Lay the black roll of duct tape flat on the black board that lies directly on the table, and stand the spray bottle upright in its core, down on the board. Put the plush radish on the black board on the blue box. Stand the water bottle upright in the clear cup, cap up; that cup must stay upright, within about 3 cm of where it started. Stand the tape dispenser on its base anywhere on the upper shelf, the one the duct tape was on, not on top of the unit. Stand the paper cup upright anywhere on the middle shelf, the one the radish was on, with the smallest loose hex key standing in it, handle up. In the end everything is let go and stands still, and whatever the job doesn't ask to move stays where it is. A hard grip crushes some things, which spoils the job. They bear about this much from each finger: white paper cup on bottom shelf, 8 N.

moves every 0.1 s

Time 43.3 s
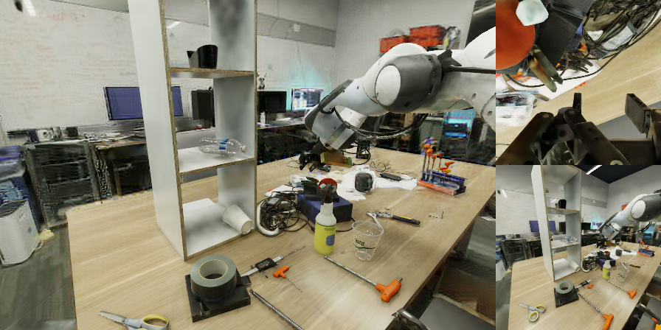C517 R563586507464580548407474474045e589496366

R488478440477537509500
R488476435479536510500
R487474431481536511500
R485471425482536512500
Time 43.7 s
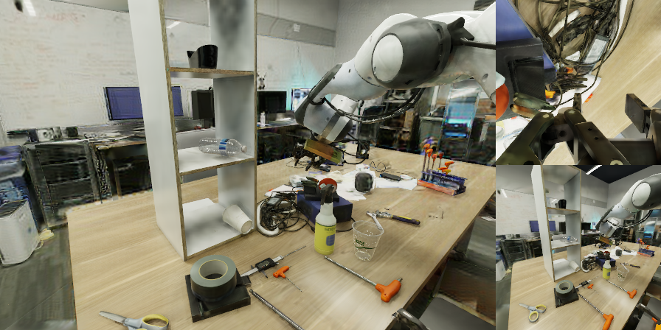C517 R555579494469585543409461512045e581484356

R483469421484536512500
R481466416486536511535
R480465412487536511535
R478464411488536512533
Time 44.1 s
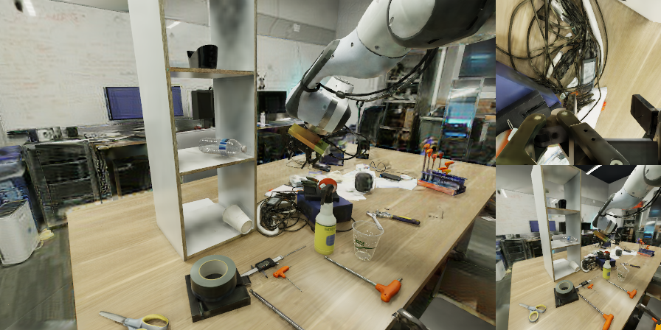C517 R546569475472587541425454547059e578470341

R476464412489536513525
R474466419491535514516
R471469426492535515508
R466472438493533517500
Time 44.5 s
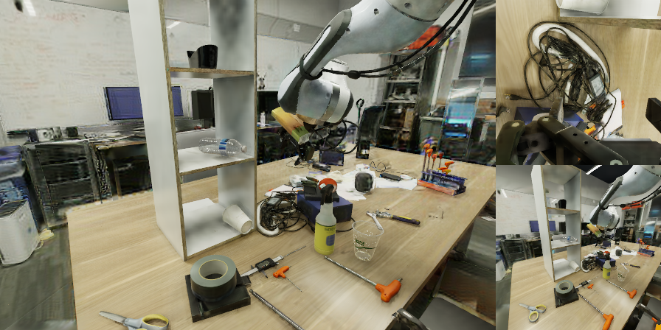C517 R535558455475587541452451573080e580460325

R463475448494532518500
R458477461496530519500
R455479471497530520500
R451481481499529521500
